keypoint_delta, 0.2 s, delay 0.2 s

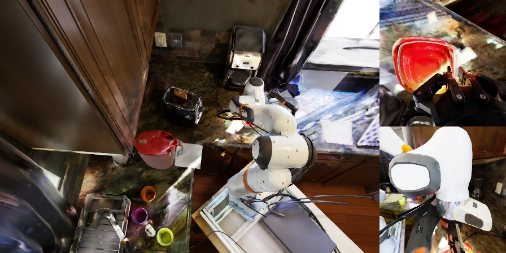R 323 1289 721, 1 100 -2, -95 0 -32, 25. Camera 1392, 0 89 45, 100 0 0

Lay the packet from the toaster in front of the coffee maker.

R493475502495499499504499501
